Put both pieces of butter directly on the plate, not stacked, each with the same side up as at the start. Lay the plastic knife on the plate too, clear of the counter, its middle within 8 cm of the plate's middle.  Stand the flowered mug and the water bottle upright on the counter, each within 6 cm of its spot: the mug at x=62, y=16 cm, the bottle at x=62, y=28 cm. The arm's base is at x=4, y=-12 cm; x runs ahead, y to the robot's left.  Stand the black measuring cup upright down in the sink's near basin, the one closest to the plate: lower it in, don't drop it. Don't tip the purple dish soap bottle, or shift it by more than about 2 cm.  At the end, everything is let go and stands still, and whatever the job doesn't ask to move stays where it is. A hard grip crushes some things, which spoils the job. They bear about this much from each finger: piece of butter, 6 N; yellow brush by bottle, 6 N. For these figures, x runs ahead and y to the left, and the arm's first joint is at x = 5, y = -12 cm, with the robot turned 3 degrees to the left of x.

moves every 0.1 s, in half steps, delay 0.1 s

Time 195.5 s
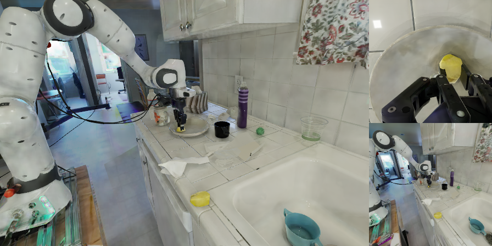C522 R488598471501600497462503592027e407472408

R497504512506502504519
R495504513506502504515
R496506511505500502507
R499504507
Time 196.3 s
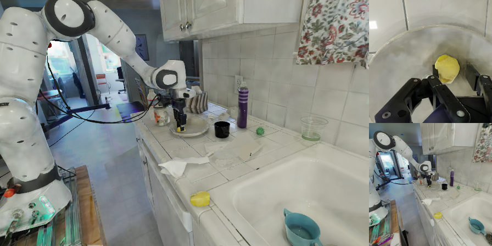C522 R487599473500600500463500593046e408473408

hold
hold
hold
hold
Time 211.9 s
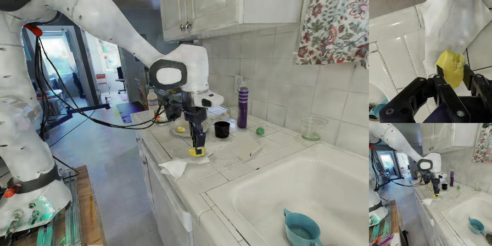C522 R505586395501600501481500598033e402462382

R486488569
R487488579499506503500
R489492561
R491494564
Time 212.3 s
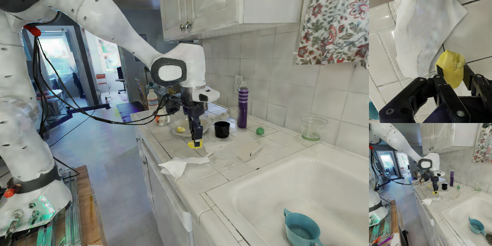C522 R504585405501600501483499599033e401462384

R494496567
R496498580497504504500
R496500562497504504500
R495500564495504504500
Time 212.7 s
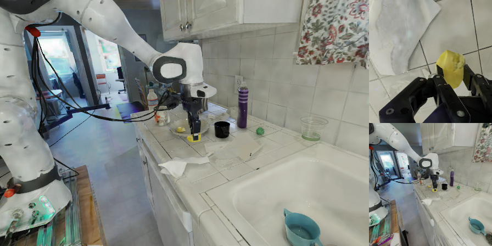C522 R504584416502600501484499599033e402462387

R497500568495504504500
R498500579497504504500
R498500561
R497500563497502504500
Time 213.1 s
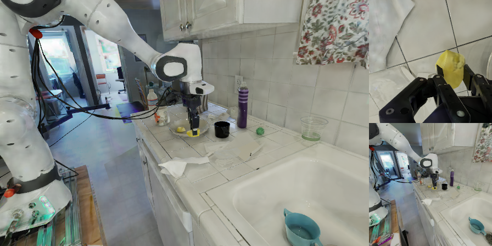C522 R504584427502600501485499599033e403464390

R497502568496504506500
R499500580496504506500
R499500563497504504500
R499504567
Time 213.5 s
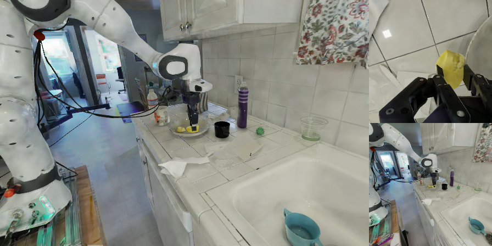C522 R503584438501600501486499599033e405465394

R498506570497504504500
R499504580497504504500
R499504563497504504500
R501506566495504504500
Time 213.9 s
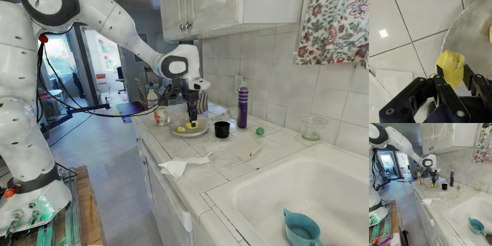C522 R503584450502600501488499599033e407468398

R500508569495504504500
R501508581495504504500
R501506562
R503508565
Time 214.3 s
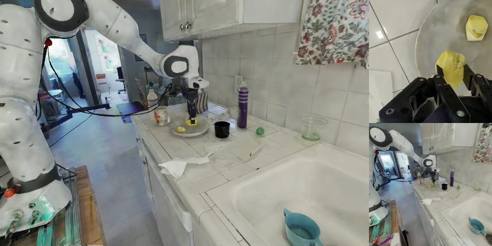C522 R503585461501600501489499599033e409471403

R504510569497504504500
R505510580497504504500
R503510561
R502524555
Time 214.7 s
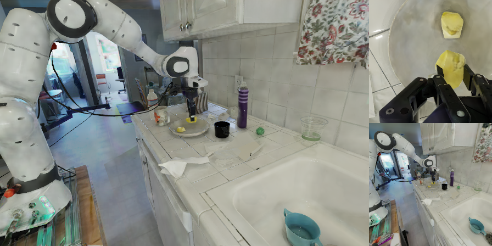C522 R503586474501600501490499599033e412475408

R502536541497504504500
R504542536497504504500
R502540532
R502534528
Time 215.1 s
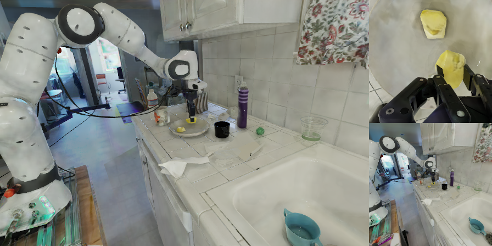C522 R503590479501600501491499600033e414479412

R502528519
R503524512
R504522505
R504520505
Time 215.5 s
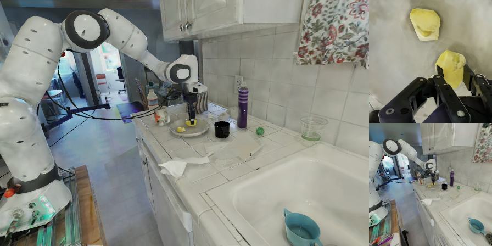C522 R503595482500600500491500600033e415482414

R504520505
R504520505
R504516503
R504514503
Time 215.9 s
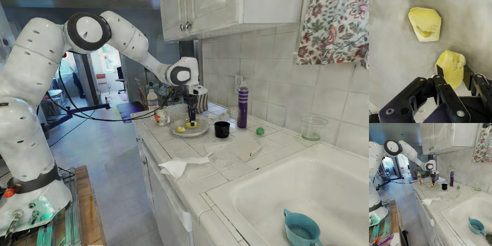C522 R503597482500600499491501600033e416483415

R502508504
R502504504
R502504504500502500519
R502504504500502500519
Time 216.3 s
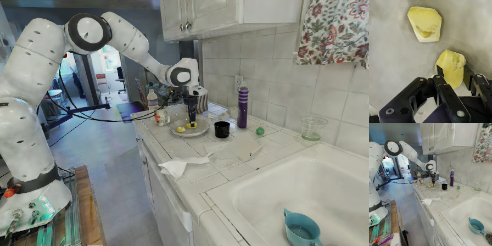C522 R503598482500600499491501600035e416484415

R502504504500502500516
R502504504500502500507
hold
hold
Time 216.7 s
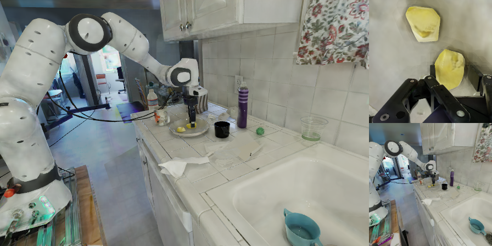C522 R503598482500600499492501600052e416484416

hold
hold
hold
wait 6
R505458491502498499480
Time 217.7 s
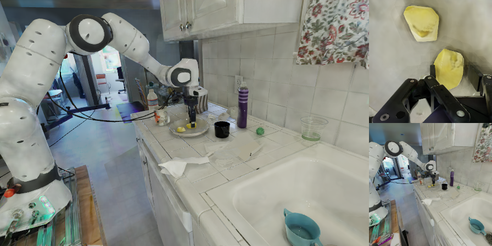C522 R503599482500600499492501600052e417484416

R509418487502496499480
R516412477505482496484
R512418465506468495493
R511442453507456492500
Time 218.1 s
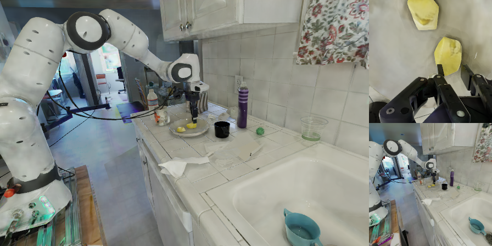C522 R507591482503600502489499599032e416483414

R508464443507452492500
R511478439508448489500
R511484439509448487500
R512482441511448486500
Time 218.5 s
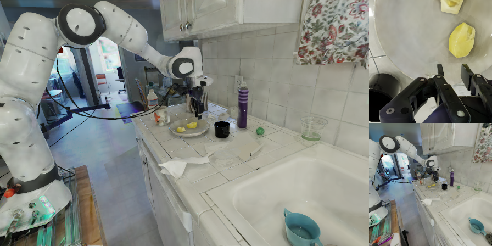C522 R513585476508599507468496595032e416479408

R510480442511448486500
R508478443514446487500
R507476446514448487500
R506476448514448489500
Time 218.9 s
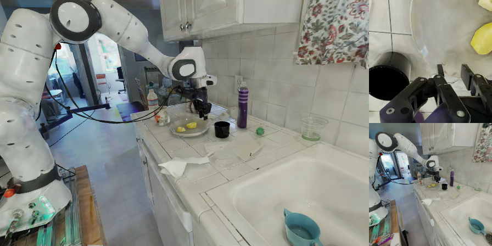C522 R519584469513598513445496583032e416476403

R506476448514448487500
R507478450515448486500
R510478451515448486500
R508480452514452487500
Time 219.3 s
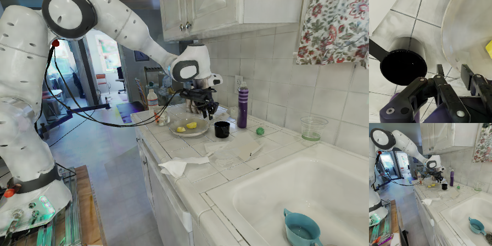C522 R524581462515596523426496567032e417474397

R504480458512456488500
R501482466510462489500
R492486479509474491500
R489488486508478494500
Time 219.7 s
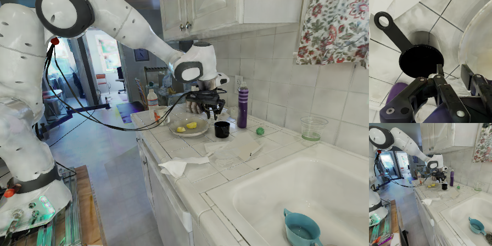C522 R528579455515594530414497551032e419474392

R488488488506480495500
R489488486506480495500
R492488484506480495500
R493488481506480495500
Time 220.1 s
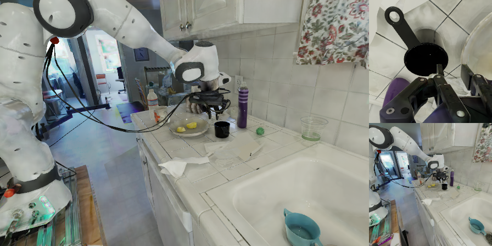C522 R530579454515593534410499543032e419474390

R493488481506482495500
R489490487507486497500
R486490494506490499500
R484492499504494500500
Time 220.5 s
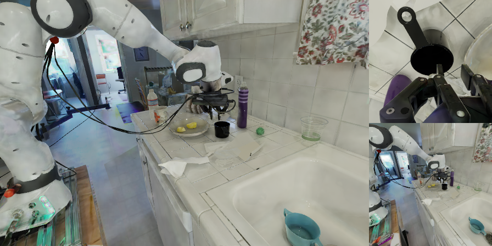C522 R531578451515592536407501537032e420474388

R480494501503494501500
R480494501503494501500
R482494500
R483494497
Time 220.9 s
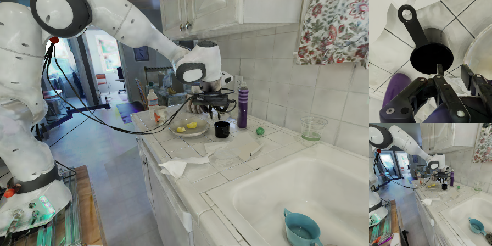C522 R531578452515592537407501536032e420473388

R484494494
R486496494
R490496494
R495498494
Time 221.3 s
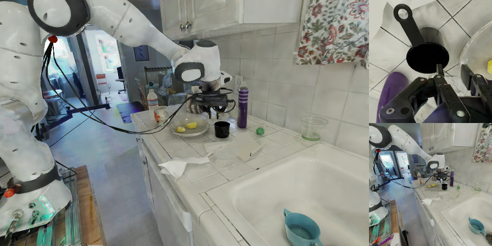C522 R529577452514591538406500534032e419473388

R500500496
hold
R503504501
R504502503
